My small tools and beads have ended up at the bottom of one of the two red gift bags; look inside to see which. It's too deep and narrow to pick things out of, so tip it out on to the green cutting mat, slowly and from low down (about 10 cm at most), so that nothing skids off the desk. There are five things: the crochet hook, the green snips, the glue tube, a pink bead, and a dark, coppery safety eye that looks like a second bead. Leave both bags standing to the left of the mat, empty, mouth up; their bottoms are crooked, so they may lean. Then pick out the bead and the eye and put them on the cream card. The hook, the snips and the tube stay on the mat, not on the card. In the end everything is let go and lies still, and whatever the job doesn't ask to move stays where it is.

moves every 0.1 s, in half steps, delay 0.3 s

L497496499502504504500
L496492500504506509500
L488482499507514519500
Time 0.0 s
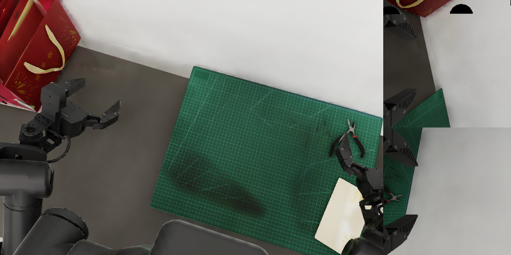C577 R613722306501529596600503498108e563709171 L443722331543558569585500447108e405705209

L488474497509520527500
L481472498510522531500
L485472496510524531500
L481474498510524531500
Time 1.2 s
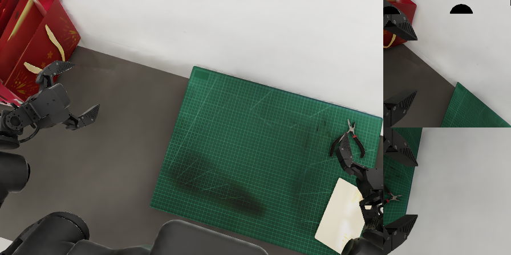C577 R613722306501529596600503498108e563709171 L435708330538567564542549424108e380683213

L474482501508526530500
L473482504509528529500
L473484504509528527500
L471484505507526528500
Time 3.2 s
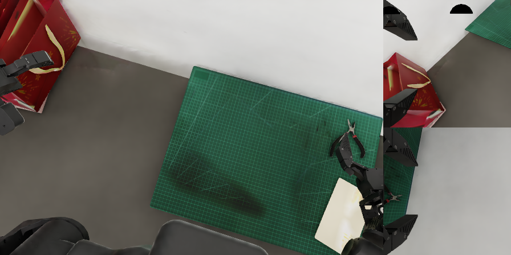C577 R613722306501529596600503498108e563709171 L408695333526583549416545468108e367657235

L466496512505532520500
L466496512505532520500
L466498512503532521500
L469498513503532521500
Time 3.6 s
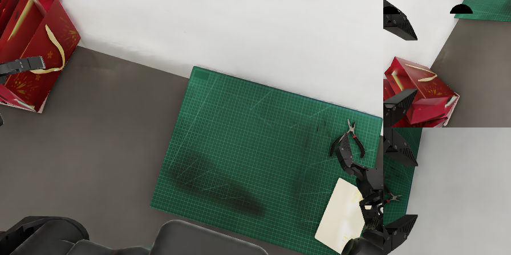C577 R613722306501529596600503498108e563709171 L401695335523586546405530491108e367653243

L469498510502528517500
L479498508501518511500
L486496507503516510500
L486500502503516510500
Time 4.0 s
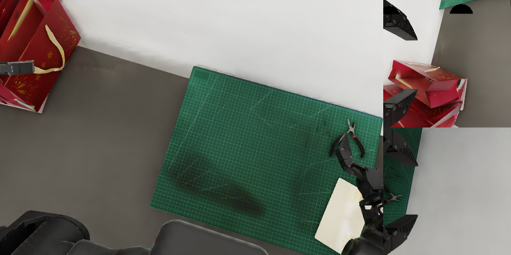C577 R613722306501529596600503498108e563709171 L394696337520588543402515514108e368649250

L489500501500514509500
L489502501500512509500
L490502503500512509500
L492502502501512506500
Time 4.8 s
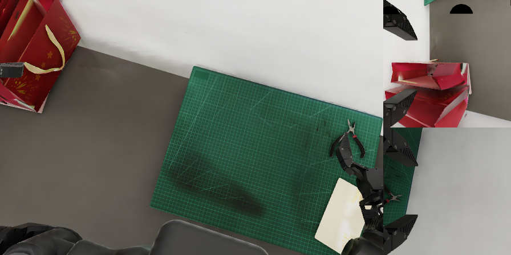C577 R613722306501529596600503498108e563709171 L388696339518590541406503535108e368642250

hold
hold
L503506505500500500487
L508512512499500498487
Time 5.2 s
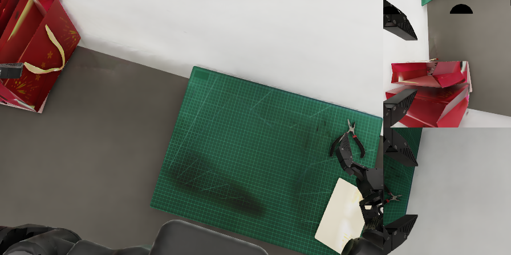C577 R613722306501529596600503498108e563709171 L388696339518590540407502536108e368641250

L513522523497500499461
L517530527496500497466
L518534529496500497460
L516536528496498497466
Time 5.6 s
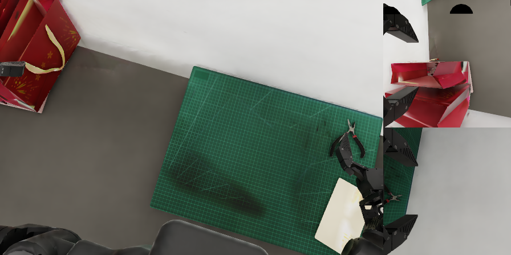C577 R613722306501529596600503498108e563709171 L389697341518590540407503536096e368642251

L514538524499498498463
L511542519500500500474
L506536513498500501480
L504528509498500501489
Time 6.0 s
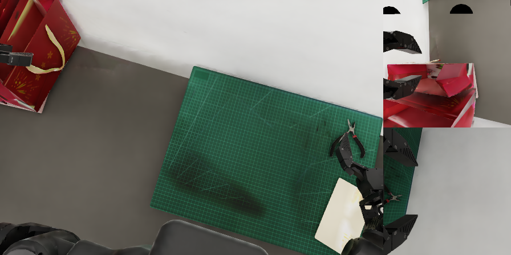C577 R613722306501529596600503498108e563709171 L392703347519590539407505535049e370642256

L501514506500500500472
L501506502500500500475
L500502500500500500484
hold
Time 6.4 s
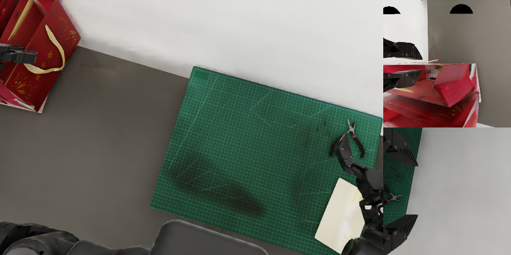C577 R613722306501529596600503498108e563709171 L394709349519590539407505535021e371642258

hold
hold
L500494500
L501488497
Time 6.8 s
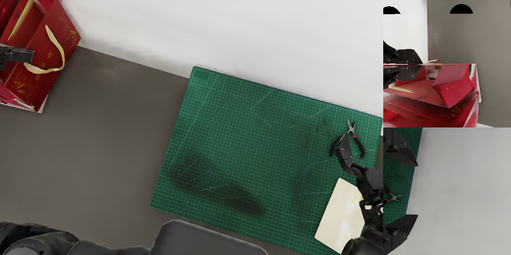C577 R613722306501529596600503498108e563709171 L394709349519590539407505535002e371642258

L509468487
L516452479
L531450472
L541456465
L532468474
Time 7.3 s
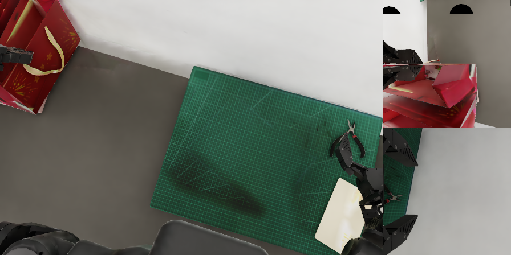C577 R613722306501529596600503498108e563709171 L395706347519591538407505535002e370642258

L538482477
L556490473
L558494472
L558494472498498501499e499490498
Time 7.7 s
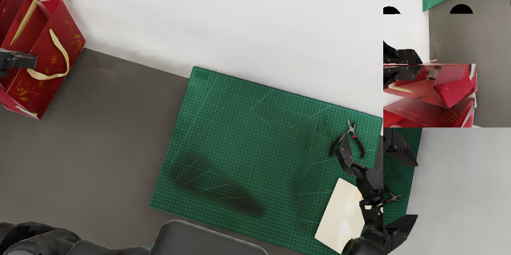C577 R613722306501529596600503498108e563709171 L402699341519590538407505535002e370642256

L562494472496494502499e503490505
L561494475495496503499
L561490475490492503499
L565482478487486502499
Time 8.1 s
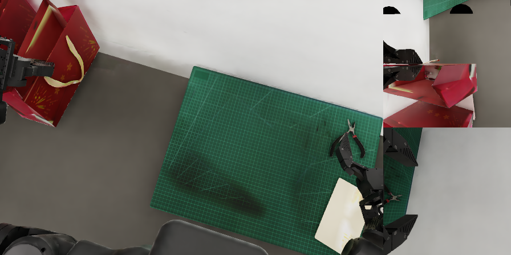C577 R613722306501529596600503498108e563709171 L415697335518591538406505533002e370641256

L559482480488486503499
L558482478486486502499
L565480478483482502499
L558482481486484502499
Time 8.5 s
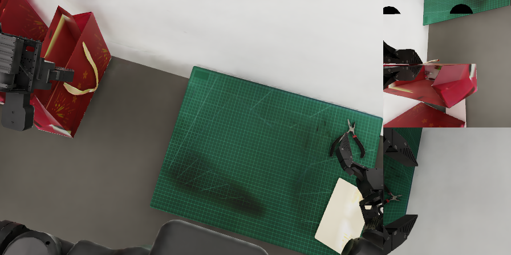C577 R613722306501529596600503498108e563709171 L427695330514594532403505525002e372642261

L559482480486486502499
L563478479483482502499
L558482481484486499499
L556484482484484499499
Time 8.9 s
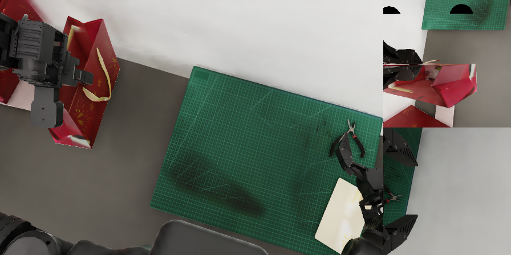C577 R613722306501529596600503498108e563709171 L440691325507597521401505510002e377644271

L561484479482480500499
L554486483486486498499e523482529
L552488484486484498499e524476526
L558484483483478497499
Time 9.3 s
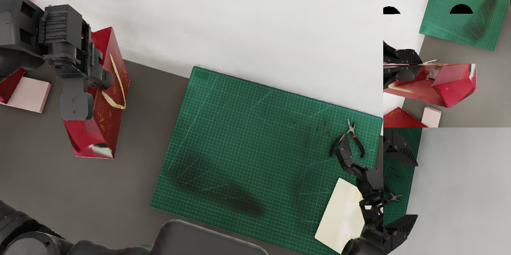C577 R613722306501529596600503498108e563709171 L451688321506599510400506497002e382645278

L549490486486486498499
L547490486486486498499
L552490484483482497499e524476522
L549492486487486495499e519472517
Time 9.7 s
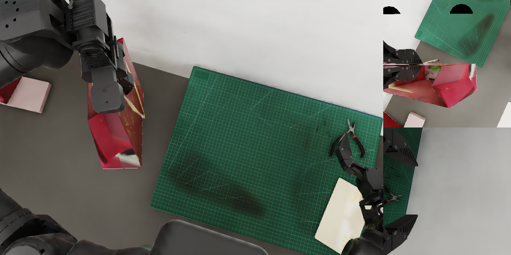C577 R613722306501529596600503498108e563709171 L462686317507600500402507483002e388642284

L534492492489486496499
L531494492489488496499
L528496493492490497499
L523496493495492498499
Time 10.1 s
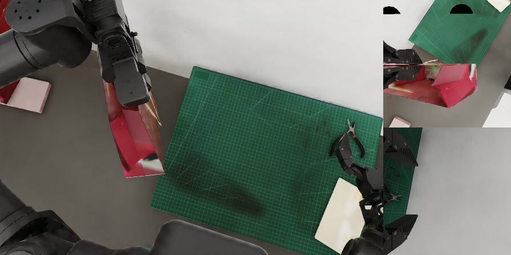C577 R613722306501529596600503498108e563709171 L472685314510599490404507472002e392639288

L520496495495494498499e505476502
L515496495496496497499e504472500
L509496500497496499499
L512496497496496497499
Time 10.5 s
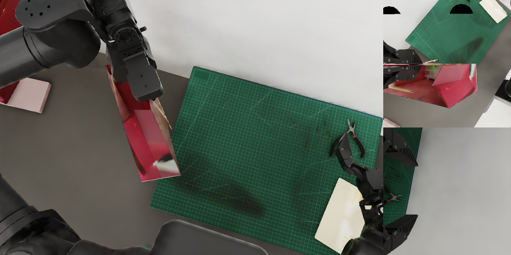C577 R613722306501529596600503498108e563709171 L477684313513598485407507465002e395638290

L514496498496496497499
L513496496497496499499
L510498497e504484500
L504498498e502486499
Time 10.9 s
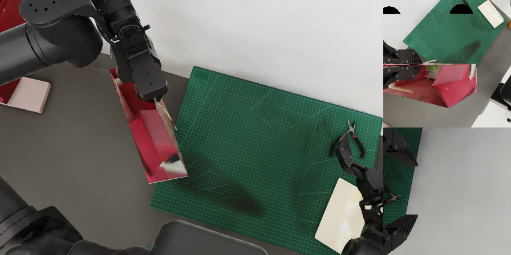C577 R613722306501529596600503498108e563709171 L479684312515597483408507462002e395635291

hold
hold
hold
L512496497496496497499
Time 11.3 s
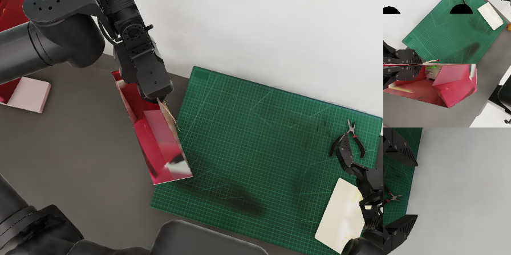C577 R613722306501529596600503498108e563709171 L481684312515597482409507460002e396633291

L525494492493492495499
L549494486488484493499
L566494479482478491499
L544496485488486494499
L543500488488484493499e512488506
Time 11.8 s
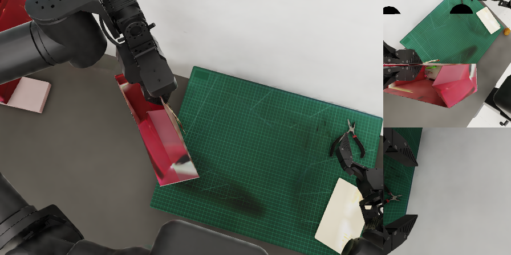C577 R613722306501529596600503498108e563709171 L485683310518596479411507456002e397633292

L561502484482476486499e512490507
L566508484481474485499
L566510484481474485499
L563514483481474485499
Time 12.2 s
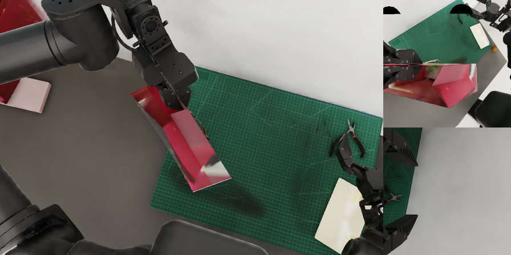C577 R613722306501529596600503498108e563709171 L496683307529591472418508443002e401632294

L563514483482474482499
L559518485484474481499
L557520486484474481499
L556522487486474480499
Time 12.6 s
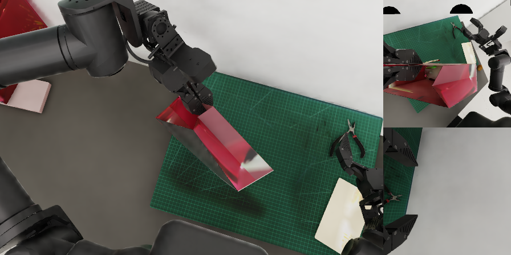C577 R613722306501529596600503498108e563709171 L510685304546583467433508427002e403635295

L556524487488474479499
L550528489487474477499
L544528490487474477499
L527528491489474477499
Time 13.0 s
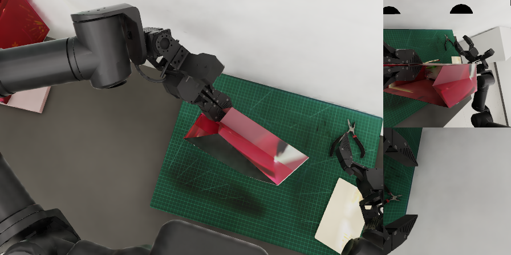C577 R613722306501529596600503498108e563709171 L523689302564571470450509414002e402641295

L514526493491474476499
L504520494491476476499
L500514491491478473499
L501508493492486470499
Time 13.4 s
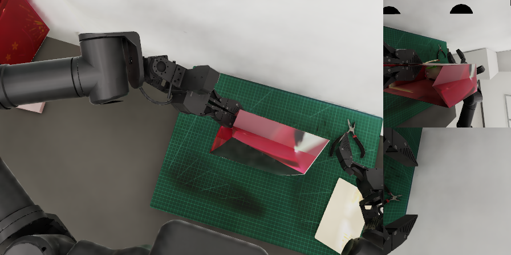C577 R613722306501529596600503498108e563709171 L531694302580557480470509405002e398649292

L499508494492494470499
L495506504491496473499
L493508512493498477499
L492508520496500482499
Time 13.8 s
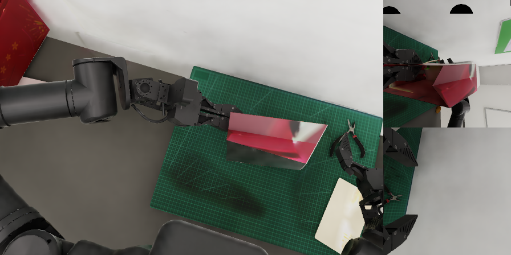C577 R613722306501529596600503498108e563709171 L531696301592538489484509402002e392656286

L492508524497500488499
L491504527499500489499
L489502528498500487499
L489504528498500487499
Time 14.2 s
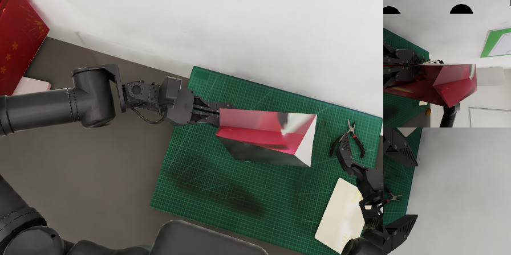C577 R613722306501529596600503498108e563709171 L530697304597523489487508401002e391661285

L490504529497500490499
L492504529497500490499
L492500530498500487499
L492502529498500487499
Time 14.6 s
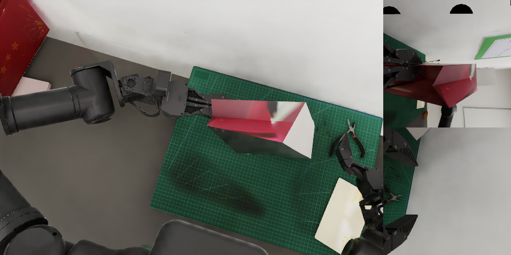C577 R613722306501529596600503498108e563709171 L528697309598515488487508401002e393664285

L491502531499500489499
L491502531499500489499
L491502531498498487499
L492504529498498487499
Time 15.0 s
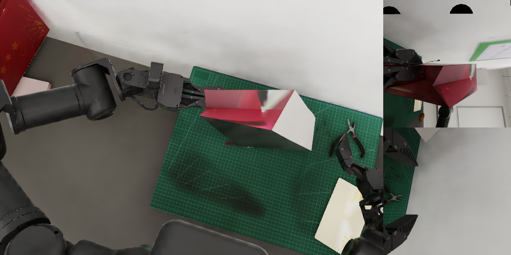C577 R613722306501529596600503498108e563709171 L526698315599507487487508401002e396668286

L492506529499500489499
L492504530498500487499
L493504528498500487499
L497504517499500494499
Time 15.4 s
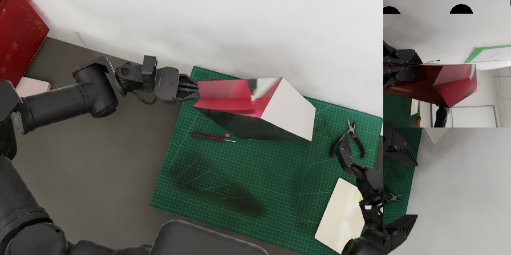C577 R613722306501529596600503498108e563709171 L524699320599499487487508401002e400672287

L504504509499498489499
L512500506498500481499
L509506500497500488499
L506504504498498492499
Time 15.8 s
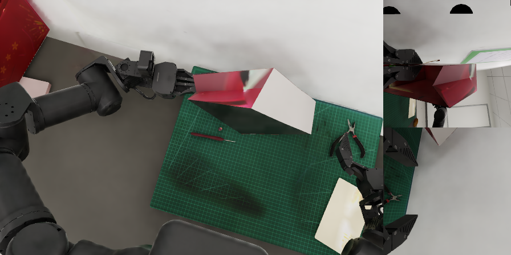C577 R613722306501529596600503498108e563709171 L523700324599492487488508401002e404676287

L508500503498500487499
L512504497498500486499
L511504499499500489499
L507502501500500491499
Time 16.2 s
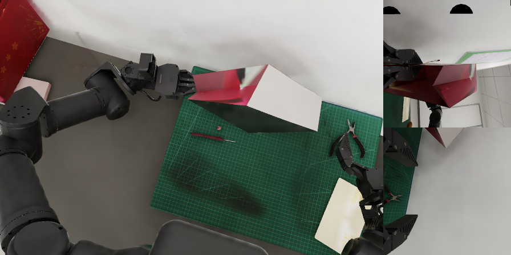C577 R613722306501529596600503498108e563709171 L524701325598483487488507401002e410682287

L507500501499498489499
L503502501499498494499
Le504498505
L499496503
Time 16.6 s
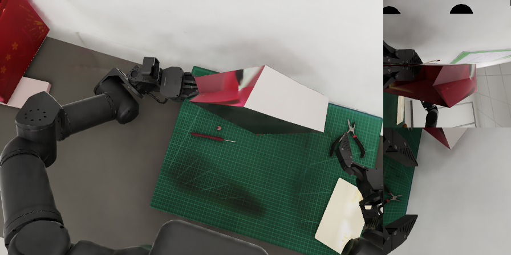C577 R613722306501529596600503498108e563709171 L526701324596475487488508401002e415686287

hold
hold
hold
hold
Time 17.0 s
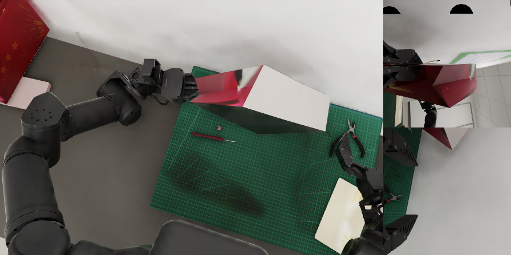C577 R613722306501529596600503498108e563709171 L527702324596473487489508401002e417687287

L493494499504502503499
L486490498508502507499
R498500501498496496500e536484478 L472480498519502515499
R497500499499492494500e553478472 L463472493527504518499
R492506497496482487500 L451466495532504520499
R490506498496474482500 L447472492533504522499
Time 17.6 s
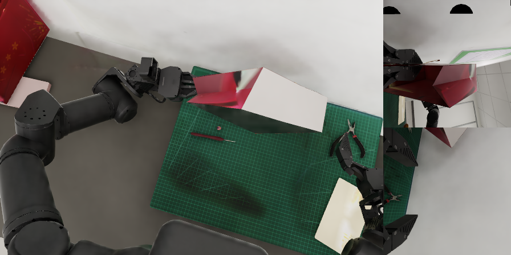C577 R613721306501529596600502498108e565709171 L525700323596478485487512402002e413684287

R491500500497472479495 L444474494531504523499
R493502499494472478495 L442478490531504523499
R491502500494472478494e564470496 L440482491532504520499
R493500499497472479500 L441488493530504521499
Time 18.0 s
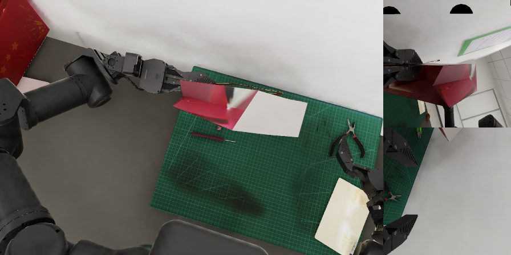C577 R611721305490531595599492513107e575705167 L514695322598498479481531407002e400671287

R490504498497470479500 L443494492531504523499
R489504501496472478500 L442494495533504522499
R483500502496472478495 L442496495533504522499
R476498501497470479500 L442498495533502522499
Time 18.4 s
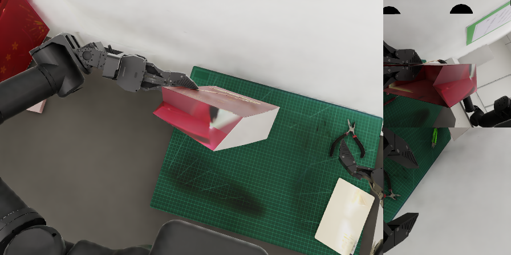C577 R609721305476537590592478533102e586700167 L502694320596519478472548417002e389660283

R473498500497470479494 L443490492532502520499
R471498500497472479500 L443484492532504520499
R470498501497472479500 L441474493533504522499
R470498501497472479500 L442464495533504522499
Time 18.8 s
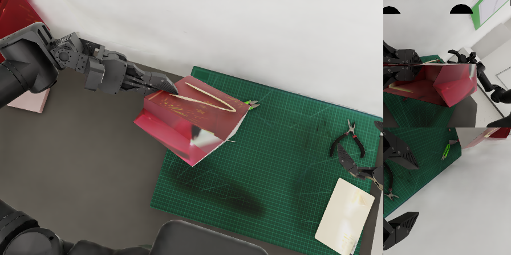C577 R605722304464544582578466552098e595695169 L489694318590540483460560431002e381653275

R470498501496470478500 L442464495533504522499
R467498500496470478500 L444468494533504522499
R461498501499470479494 L442476495532504520499
R454500502497470479494 L442480495532504520499
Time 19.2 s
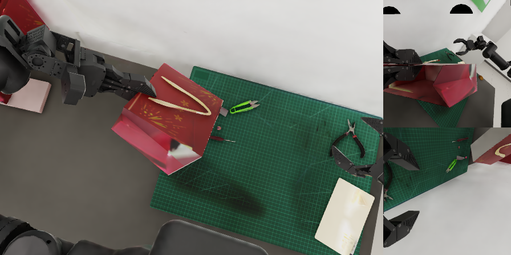C577 R599722304455553572559457568095e602691172 L476690316582557491447567448002e374647265

R447502501497470479493 L441488493533504522499
R441498502497470479500 L443492492533504522499
R436500500498470481500 L442504490533504522499
R438502501498470481500 L442512490533504522499
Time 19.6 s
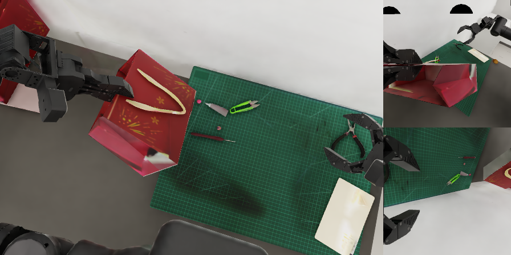C577 R591723304451562560536452580091e609686178 L464686315571570504435568465002e369643255

R438504501497470479500 L445520491532504520499e489510441
R437502504499470479500 L445526491533504522499e492516437
R437504504497470479494 L456534492530504521499
R436506502497468479494 L468540493530506521499
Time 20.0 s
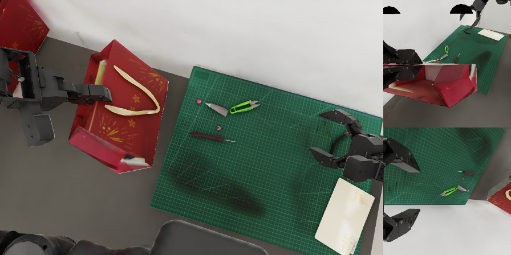C577 R579724304449572548511451586088e613683185 L451688314558579520423562483002e367642243

R437504504498470481493 L483548493530506521499
R436506506498470481495 L492552493530504521499
R436508506498470481495 L501554493528504517499
R438510505498470481500 L505556493526504516499
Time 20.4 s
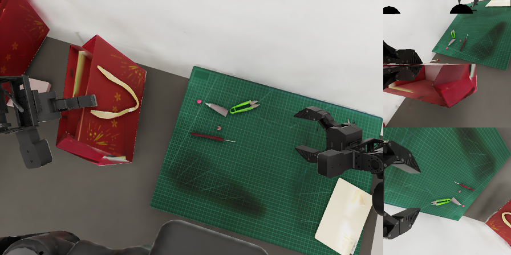C577 R567726304453581535484454587083e614683196 L441696313545580538413549499002e366644231

R438512505498470481500 L507550492517504512499
R438512505496470482500 L511540490507502505499
R438514505496470482500 L505526496
R438516505496470482500 L505516496
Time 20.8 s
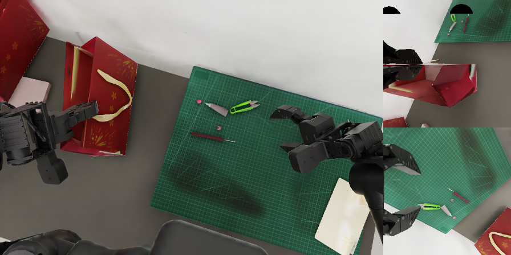C577 R555729305461589523460460582078e611686208 L440707313535577554407535511002e366647222

R438520505496468482494e481482571 L500508500500500500517
R441520506496468482494e484474572 L500504500500500500517
R445522506497470479493 L502502499499500498532
R443524505497470479500 L502502499499500498524
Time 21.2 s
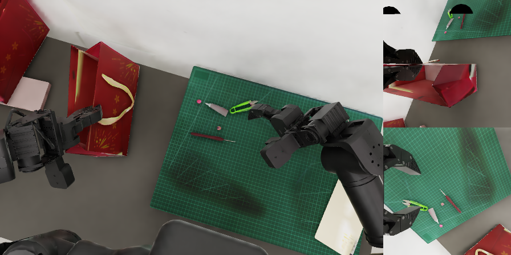C577 R543732306470595513438471572077e604688223 L441712313534576555406533512003e366648221

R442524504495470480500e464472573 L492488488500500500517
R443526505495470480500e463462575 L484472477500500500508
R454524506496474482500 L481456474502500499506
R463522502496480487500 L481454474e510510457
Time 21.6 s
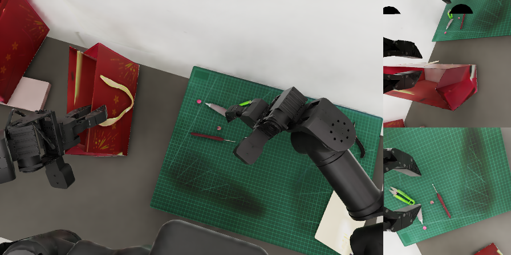C577 R532737307483598506420483557071e597685237 L441712312535576555407534512032e366648220

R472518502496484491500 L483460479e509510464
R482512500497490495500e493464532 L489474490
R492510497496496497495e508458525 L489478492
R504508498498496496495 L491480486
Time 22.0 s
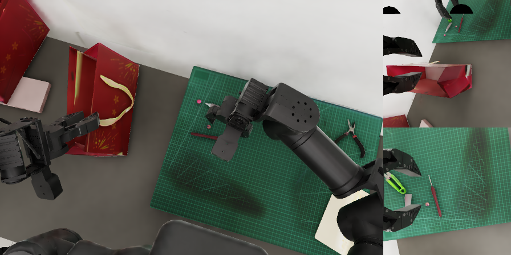C577 R523740309495600502410495543070e589680249 L437704306535576555407534512039e368648212

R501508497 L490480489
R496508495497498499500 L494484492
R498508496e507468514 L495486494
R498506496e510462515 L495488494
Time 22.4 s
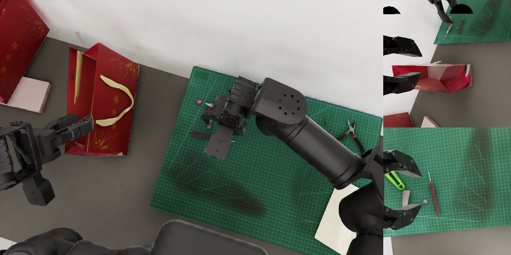C577 R520741310498600501408498539066e588674254 L435700303535576555407534512040e369649207

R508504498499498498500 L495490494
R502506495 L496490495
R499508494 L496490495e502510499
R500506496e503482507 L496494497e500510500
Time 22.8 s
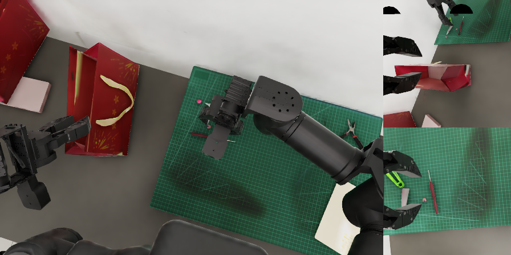C577 R519742310500600501407499538066e588670256 L434697302535576555407534512040e370648205

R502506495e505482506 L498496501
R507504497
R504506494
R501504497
